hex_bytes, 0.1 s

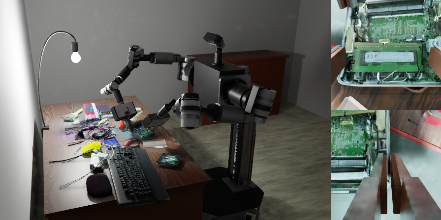R -205 780 1790, 38 82 -43, -75 0 -66, 3. L -115 771 1762, -51 73 45, 74 11 66, 69. Camera 824, 0 34 94, 100 0 0

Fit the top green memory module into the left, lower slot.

800800800800800800FFF7FD80480A800800800115
